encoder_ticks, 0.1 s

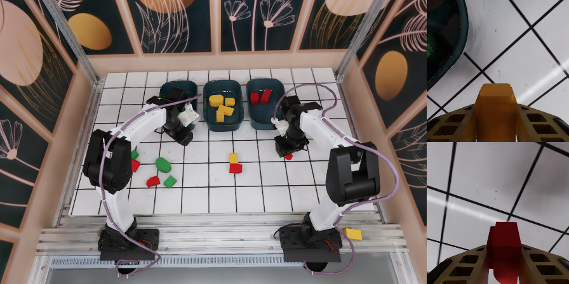R joints 12 96 69 -63 -1 -10, 286 -251 85, 0 1 -100, 35 -94 -1, 22. L joints -24 109 83 -53 4 17, 359 131 84, 15 -14 -98, -67 -74 1, 30. Camera -162 -2 956, 50 2 -87, -1 -100 -2
2180,3138,2827,1333,2040,1932,22,1776,3292,2995,1446,2095,2238,30

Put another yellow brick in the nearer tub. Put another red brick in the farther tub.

2180,3139,2834,1332,2044,1934,0,1776,3289,3000,1448,2088,2236,0
